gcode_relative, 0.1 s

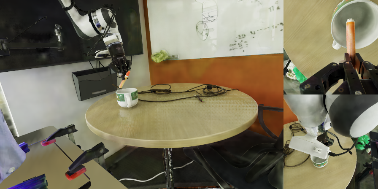R 552 184 166, -3 -30 -95, 100 -5 -2, 15. Camera 49 -448 275, 67 70 -25, 70 -71 -11

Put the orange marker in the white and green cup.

G91 G1 X1.0 Y2.9 Z-0.1 A-0.2 B0.0 C-0.1 S0.4
